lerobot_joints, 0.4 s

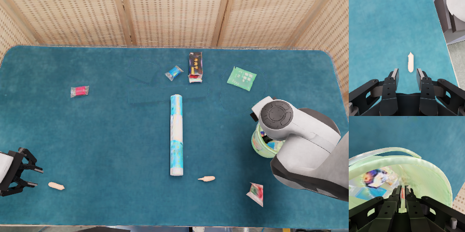R joints -10 13 2 -145 -74 157 -22, 467 -335 67, 20 -40 -89, 56 -70 44, 6. L joints 24 -18 24 -166 -3 136 102, 217 430 118, -5 -28 -96, -99 15 0, 32. Camera 169 8 872, 36 3 -93, 12 -99 1
{"right_j1.pos": -10.5, "right_j2.pos": 12.5, "right_j3.pos": 2.0, "right_j4.pos": -144.6, "right_j5.pos": -74.0, "right_j6.pos": 156.8, "right_j7.pos": -21.7, "right_grip.pos": 7, "left_j1.pos": 23.5, "left_j2.pos": -18.0, "left_j3.pos": 24.2, "left_j4.pos": -166.0, "left_j5.pos": -3.3, "left_j6.pos": 135.6, "left_j7.pos": 102.2, "left_grip.pos": 37}

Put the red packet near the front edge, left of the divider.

{"right_j1.pos": -10.9, "right_j2.pos": 1.6, "right_j3.pos": 3.9, "right_j4.pos": -148.2, "right_j5.pos": -58.4, "right_j6.pos": 153.4, "right_j7.pos": -37.1, "right_grip.pos": 0, "left_j1.pos": 23.5, "left_j2.pos": -18.0, "left_j3.pos": 24.2, "left_j4.pos": -166.0, "left_j5.pos": -3.3, "left_j6.pos": 135.6, "left_j7.pos": 102.2, "left_grip.pos": 37}
